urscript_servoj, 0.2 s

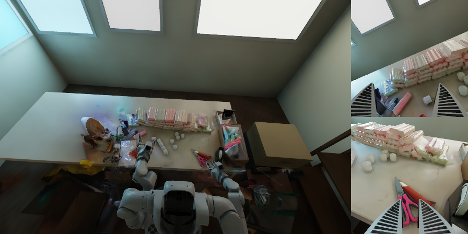R joints -102 -18 29 -154 17 -50 26, 381 -264 134, 75 27 -60, 37 -93 4, 31. L joints 67 0 25 -167 100 70 -70, 456 250 339, 92 9 -38, -8 -91 -41, 119. Camera -114 29 1327, 63 1 -78, 6 -100 3
servoj([-1.7778, -0.3173, 0.5140, -2.6953, 0.2900, -0.8719, 0.4546]) # right
rq_move(190) # right
servoj([1.1751, 0.0056, 0.4332, -2.9138, 1.7446, 1.2270, -1.2142]) # left
rq_move(2) # left

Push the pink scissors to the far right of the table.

servoj([-1.6231, -0.5182, 0.5044, -2.5968, 0.3214, -1.0341, 0.5402]) # right
rq_move(191) # right
